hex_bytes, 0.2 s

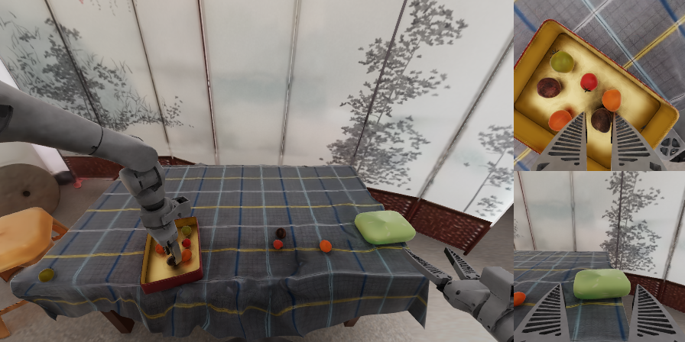R 512 541 368, -1 26 97, 100 0 2, 119. L -274 641 413, 0 100 0, 78 0 -63, 45. Base. Camera 675, 1 57 82, 100 -2 0

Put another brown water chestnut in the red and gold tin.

80080080080080080002781782E7207F67FB805A10800800800
